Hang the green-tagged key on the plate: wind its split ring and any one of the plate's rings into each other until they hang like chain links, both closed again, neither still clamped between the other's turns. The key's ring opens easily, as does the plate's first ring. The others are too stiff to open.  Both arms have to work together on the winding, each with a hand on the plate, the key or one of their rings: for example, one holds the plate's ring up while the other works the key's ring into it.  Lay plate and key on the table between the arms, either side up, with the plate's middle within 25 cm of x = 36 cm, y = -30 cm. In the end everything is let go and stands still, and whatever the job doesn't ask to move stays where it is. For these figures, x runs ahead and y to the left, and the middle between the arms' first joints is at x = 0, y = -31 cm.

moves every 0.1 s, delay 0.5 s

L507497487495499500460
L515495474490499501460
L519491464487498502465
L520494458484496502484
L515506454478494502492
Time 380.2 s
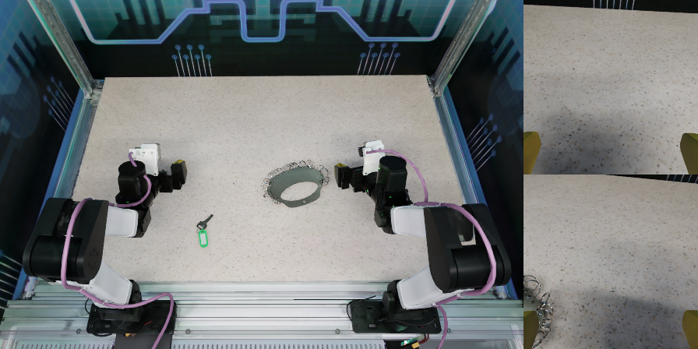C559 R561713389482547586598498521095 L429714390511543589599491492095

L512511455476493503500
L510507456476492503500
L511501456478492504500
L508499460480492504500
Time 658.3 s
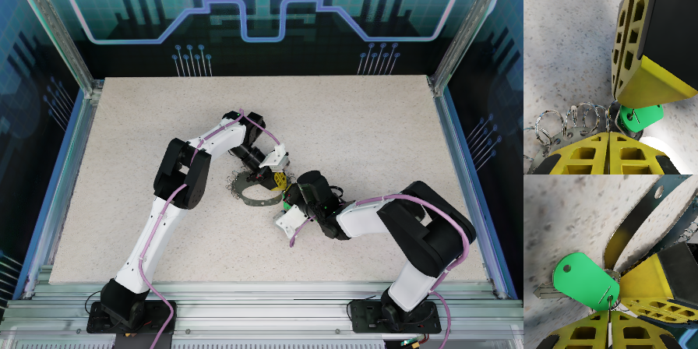C559 R516726374463566566430434526003 L513731377569553451452482414002

R502500501 L497500495496500502498
L498500495496500502498
L497500495496500502498
L497500495496500502498
L497500495496500502498
L497500495496500502498
R502501502 L497500494496500502498
R502502504 L497500494496500502498
R502502505 L497500493496500502498
R502503506 L497499493496500502498
R503503506 L496500492496500501498
R503503507 L496499491496500501498
R503503506 L496500490495500502498
R503503505 L496500489495501502498
R503503504 L496500489495501502498
R503503504 L496500489495501502498
R503503504 L496499489495501502498
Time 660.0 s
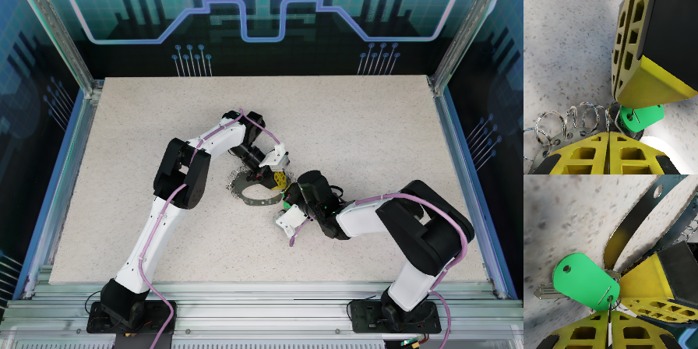C559 R515726375463565566430433526003 L512731377570553451453483414002

R503503504 L496500489495501502498
R503503504 L496499489495501502498
R503503504 L496499489495501502498
R503503504 L496500489495501502498
R503503504 L496499489495501502498
R503503504 L496499489495501502498
R503503504 L496499489495501502498
R503503504 L496499489495501502498
R505505502498501497498 L496499489495501502498
R506507500497501497498 L496499489495501502498
R508509498497501497498 L496499489495501502498
R509511496496502496498 L496499489495501502498
R510511496496502496498 L496499488495501502498
R510512495495502496498 L496499489495501502498
R511514494495502496498 L496499489495501502498
R511514494493504498498 L496500489495501502498
R511514494492505500498 L496500489495501502498
R511514494491508502498 L496499489495501502498
R511514494490510504498 L496499489495501502498
R511514494490511505498 L497499488495501502498
R511514494489512506498 L496499489495501502498
R511514494489512506498 L496499489495501502498
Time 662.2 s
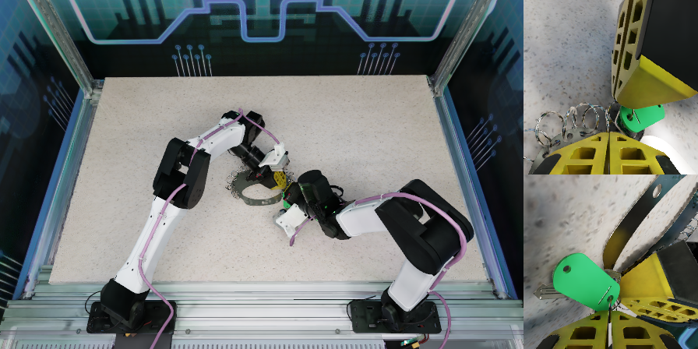C559 R515726375462565566431433526003 L512731378570553452453483413002

R511514494489513506498 L496499489495501502498
R511514494489513506498 L496499489495501502498
R511514494489513506498 L496499489495501502498
R511514494489512506498 L496499489495501502498
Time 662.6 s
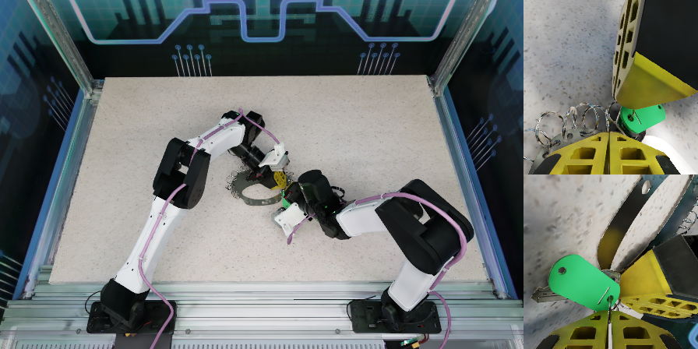C559 R515726375462564566437430532003 L512731378570553452453483413002

R512514494489512505498 L496499489495501502498
R511515494490509502498 L496499489495501502498
R511515494492507500498 L496499489495501502498
R511514494493505498498 L496499488495501502498
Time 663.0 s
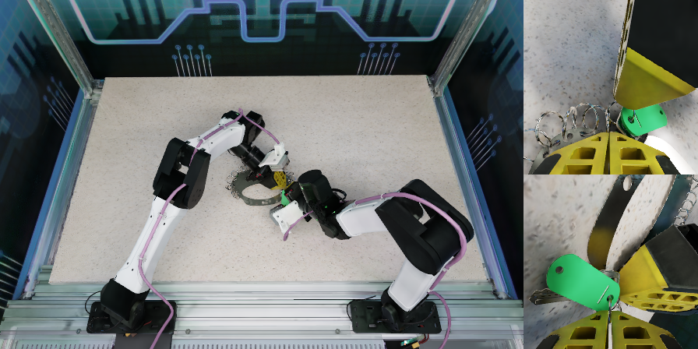C559 R515726375462564566447426541003 L512731378570553452453483413002

R511514494493504497498 L496499489495501502498
R511515494493504497498 L496499489495501502498
R511515494493504497498 L496499489495501502498
R511514494494503497498 L496499489495501502498
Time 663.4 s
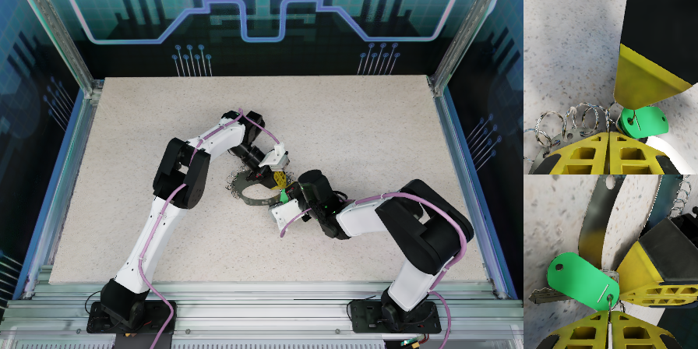C559 R515726375462564567455424548003 L512731378570553452453483413002

R511515494494503496498 L496499489495501502498
R511515493494503496498 L496499488495501502498
R511515493494503496498 L496499489495501502498
R511515494494503496498 L496500488495501502498
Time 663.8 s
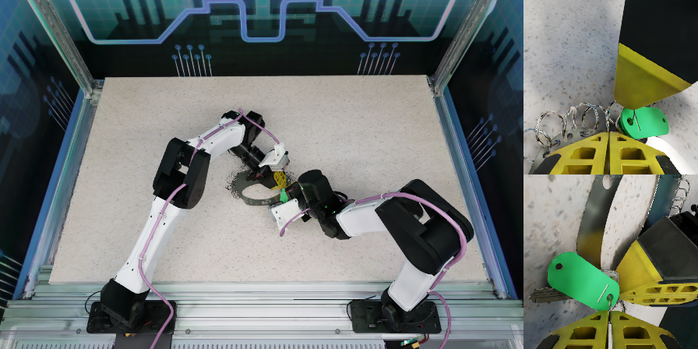C559 R515726375462564567457424549003 L512731378570553452453483413002

R511515494494503496498 L496499488495501502498
R511515494494503496498 L496499488495501502498
R511514494494503496498 L496499489499504499498
R511514494494503496498 L496500489503507496498
R511515494494503496498 L496499489503507497498
R511515493494503496498 L496499488501506498498
R512515494494503496498 L496499488493500503498
R512515494494503496498 L496499488486495508498
R512515493494503496498 L496499488481491512498
R512515493494503496498 L496499488477488515498
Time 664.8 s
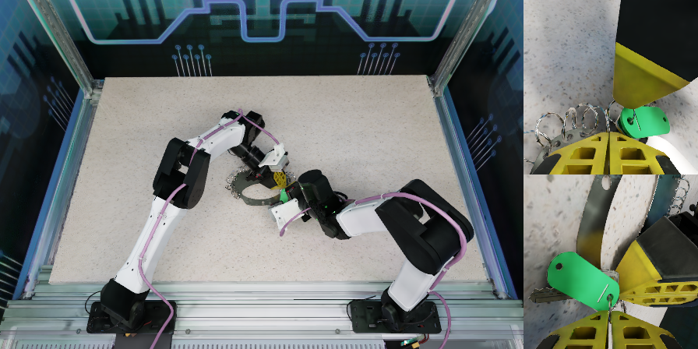C559 R515726375462564567457424549003 L512731378570553452451486414002

R511515493494503496498 L496499488480490512498
R511515492494503496498 L496499488485494509498
R510515492494502495498 L496500488493500503498
R510515492494502495498 L496500488500505498498
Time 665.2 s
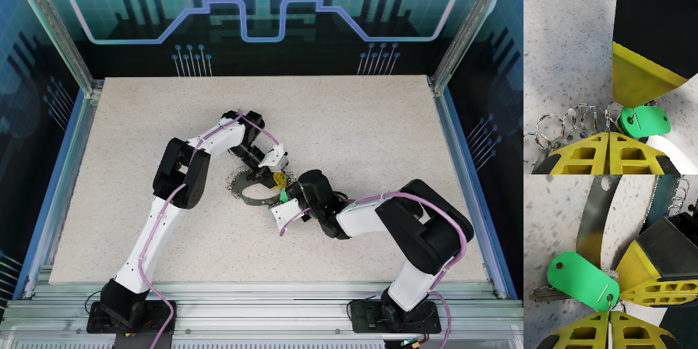C559 R515726375462564567458424549003 L512731378570553452452486414002

R509515492494502495498 L496500488505509494498
R509515492494502495498 L496500488510513491498
R510515492494502495498 L496499487507511493498
R510515492494502495498 L496500487503508496498
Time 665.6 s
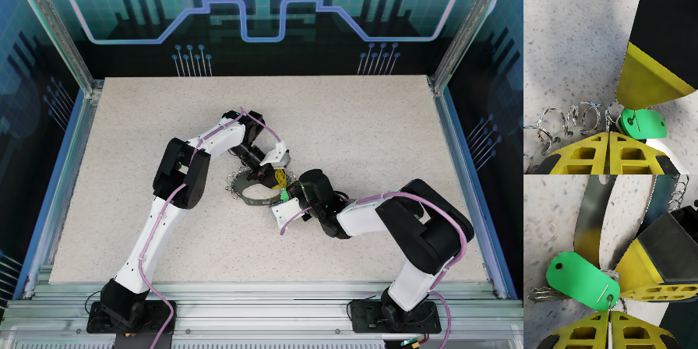C559 R516726376462564567458424549003 L513731378570553452459476412002

R510515492494502495498 L495500486494501502498
R510515492494502495498 L495499486486496507498
R510515492494502495498 L495499486480492511498
R510515492494502495498 L495499486476488514498
